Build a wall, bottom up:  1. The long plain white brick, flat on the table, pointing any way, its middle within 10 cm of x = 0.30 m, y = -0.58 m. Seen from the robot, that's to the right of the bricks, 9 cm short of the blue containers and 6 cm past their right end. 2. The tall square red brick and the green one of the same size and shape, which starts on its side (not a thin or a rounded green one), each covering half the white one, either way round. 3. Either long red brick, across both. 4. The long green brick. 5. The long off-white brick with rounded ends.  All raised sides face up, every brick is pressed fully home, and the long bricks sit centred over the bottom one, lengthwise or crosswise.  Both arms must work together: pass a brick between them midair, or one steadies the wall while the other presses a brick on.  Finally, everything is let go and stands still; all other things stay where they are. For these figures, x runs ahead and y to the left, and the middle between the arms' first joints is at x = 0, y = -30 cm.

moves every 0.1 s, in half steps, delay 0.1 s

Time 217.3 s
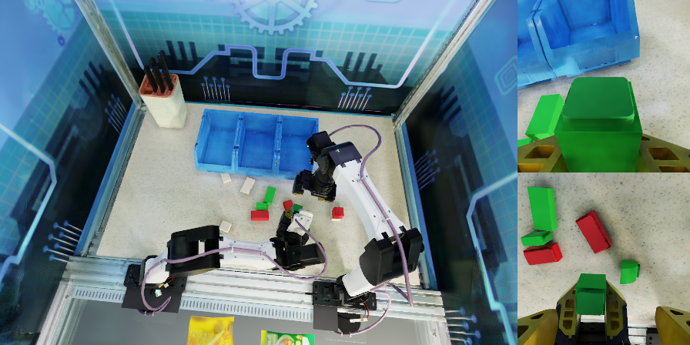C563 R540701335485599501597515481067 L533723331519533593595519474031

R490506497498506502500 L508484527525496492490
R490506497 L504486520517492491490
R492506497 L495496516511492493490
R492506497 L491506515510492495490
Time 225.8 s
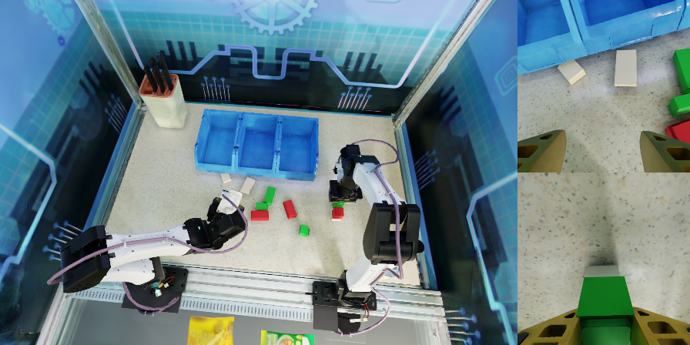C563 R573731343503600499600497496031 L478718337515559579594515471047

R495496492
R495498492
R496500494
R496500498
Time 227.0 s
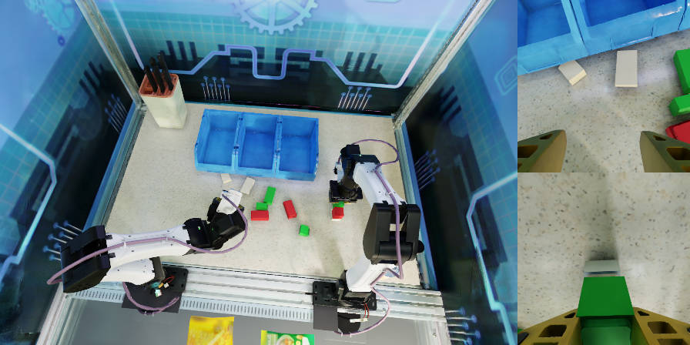C563 R573730342502600497600498497031 L478718337515559580594516471047

R496500502508500499500
R496498502508500499500
R496498502508500499500
R496498502508500499500
R496496504508500499500
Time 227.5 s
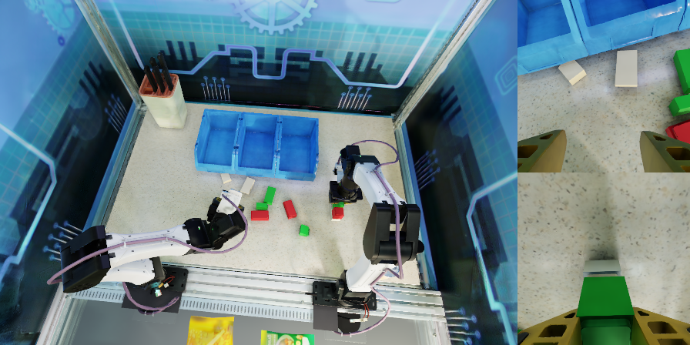C563 R573731341502600496600498497031 L478718337515559580594516471047

R497494506508500499500
R499494506506500500500
R500496504
hold
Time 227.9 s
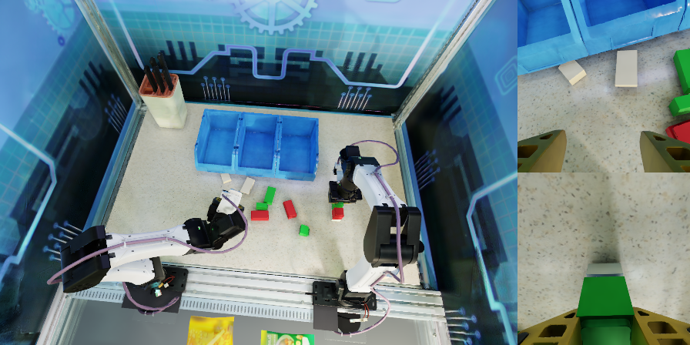C563 R573730342502600500600498497031 L478718337515559580594516471047

hold
hold
R500502498
R500502496
R500502496
R500502496
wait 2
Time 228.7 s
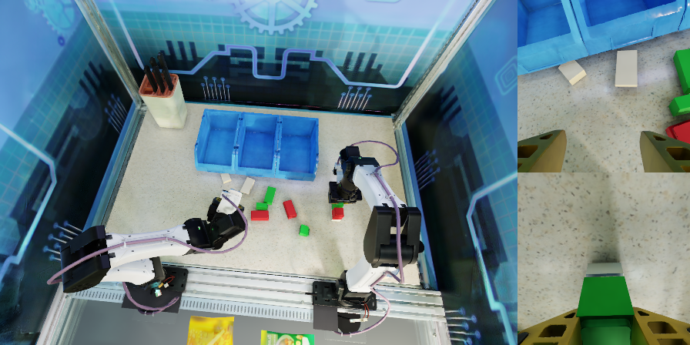C563 R573731342502600500600498497031 L478718337515559580594515471047

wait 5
R500504498
R500508498498500500500
R500510498496500498500
R500512498
R500516500494500500500
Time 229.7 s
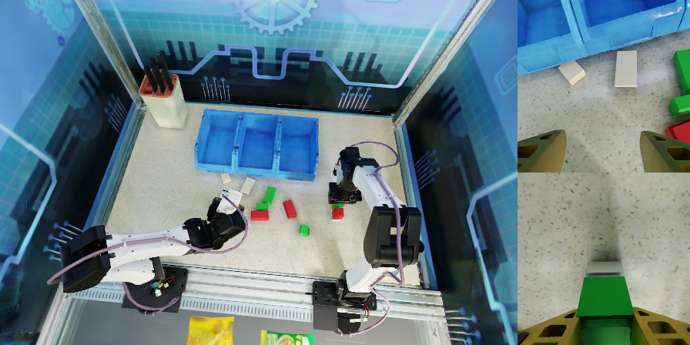C563 R572731341502600499600498497031 L478718337515559580594515471047

R500520500494500500500
R502524498
R501530494496500500500
R501534488492500501500
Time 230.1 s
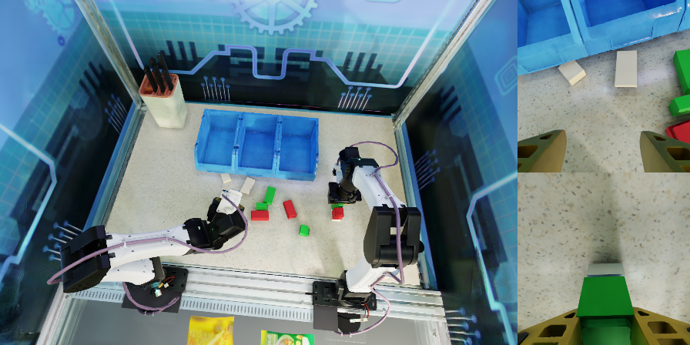C563 R572732342502600500600498497031 L478718337515559580594515471047

R501538482488500499500
R502538480486500499500
R502536478486500499500
R501520488492500501500
R502504500498500500500
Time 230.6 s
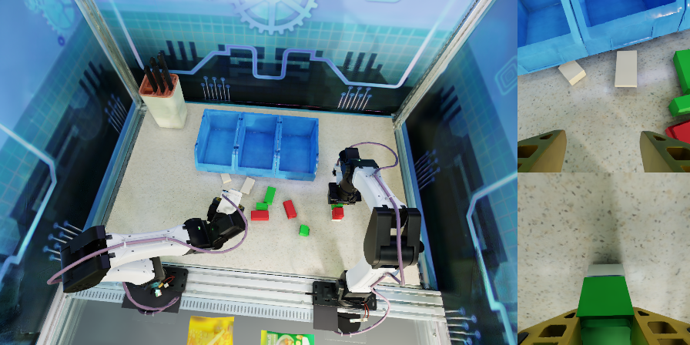C563 R572732341502600501600498497031 L478718337515559580595515471047

R502504500
R502504500
R502506502
R502506500
R502504502
R502504502
R502504500
R502504500
R502504502
R500504500
R500504502
R500504502
R500504502
R500482500498500500490
R500460500
R489460509
R477466512
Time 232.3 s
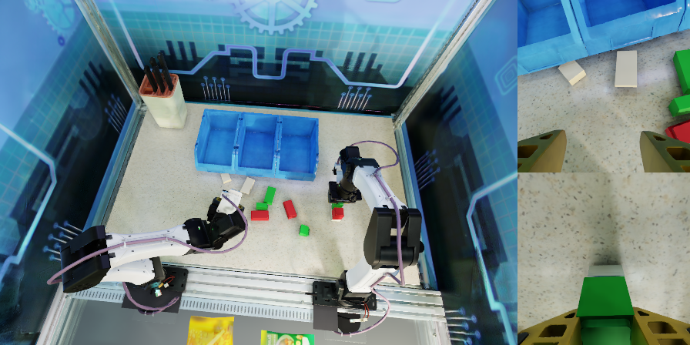C563 R572729344502600503600498497031 L478718337515559580595515471047

R482486499
R491504487494500500490
R504510478492502501490
R510514473492502501490
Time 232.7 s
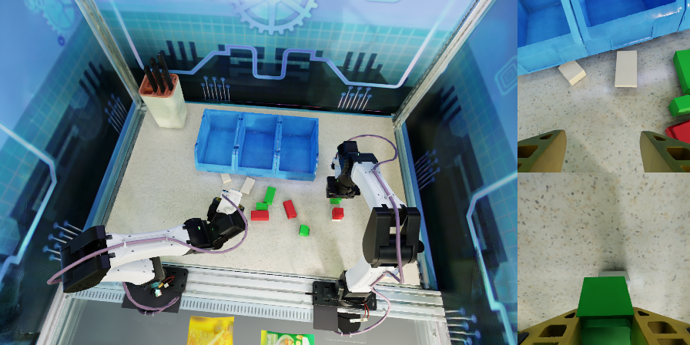C563 R570727345502600504600498498031 L478718337515559580595515471047

R508512475494502500490
R506508479
R507502487
R505498492
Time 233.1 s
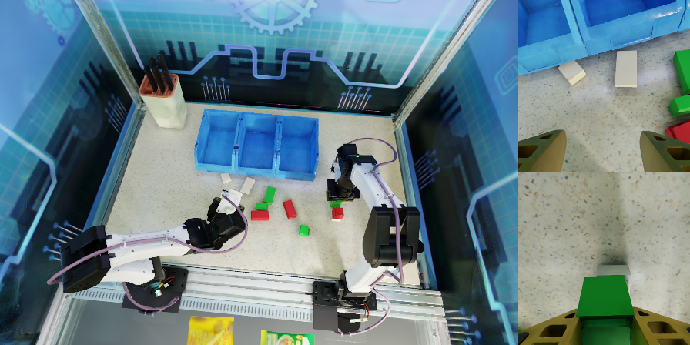C563 R571729343502600501600498498031 L478718337515559580595515471047

R505498492
R503498492
R503498494
R502494498
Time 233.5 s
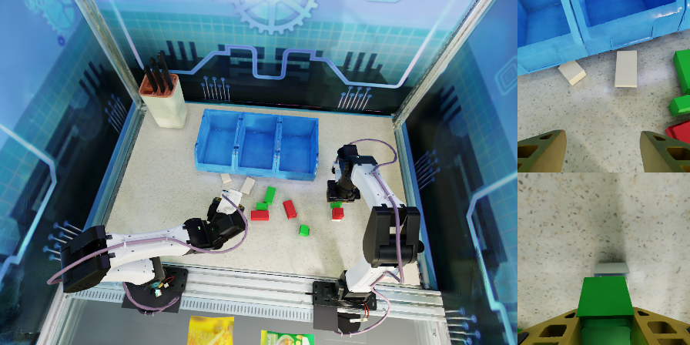C563 R571730342502600499600498497031 L478718337515559580595515471047

R502492500
R500492502
R500492502
R500494502
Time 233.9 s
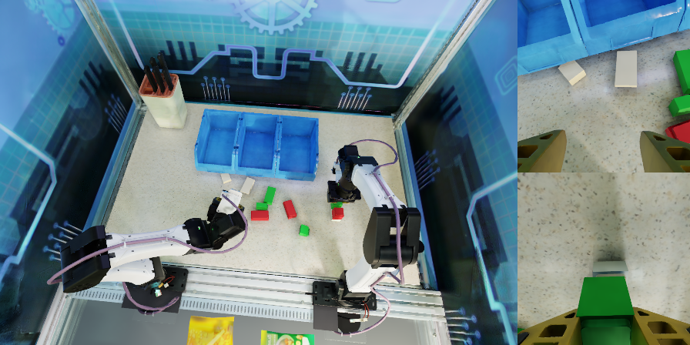C563 R571729342502600500600498497031 L478718337515559580595515471047

hold
hold
hold
R502502500500500500507
R506504500
